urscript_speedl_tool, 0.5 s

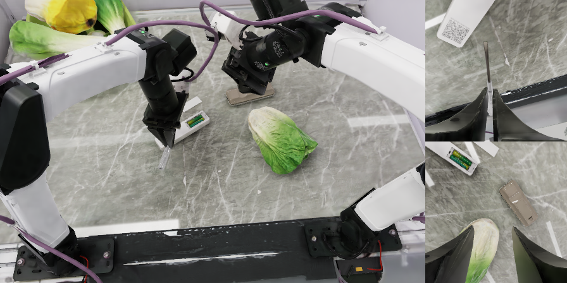R 69 529 452, -51 78 36, 34 -20 92, 50. L -94 618 349, 13 99 -4, 96 -14 -25, 8. Camera 715, 0 87 49, 100 0 0

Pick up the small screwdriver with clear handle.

speedl(in_tool([0.000, 0.000, 0.001, 0.00, 0.00, 0.00]), a=5) # right
rq_move(108) # right
speedl(in_tool([0.144, 0.097, -0.005, -0.59, -0.27, -1.18]), a=5) # left
rq_move(255) # left
